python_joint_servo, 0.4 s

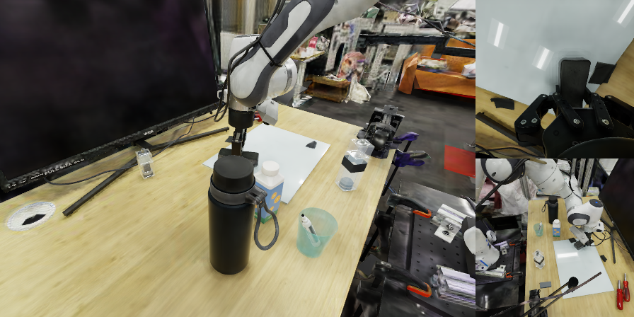R joints 10 39 -8 -106 13 145 -34, 638 18 33, -1 3 -100, -41 91 3, 48. Camera 301 555 448, 44 -70 -55, -83 -56 5
arm.servo_j([0.167, 0.677, -0.147, -1.849, 0.222, 2.526, -0.587])
arm.gripper.move(0.048)

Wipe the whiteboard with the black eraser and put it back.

arm.servo_j([0.184, 0.735, -0.165, -1.795, 0.206, 2.531, -0.551])
arm.gripper.move(0.009)
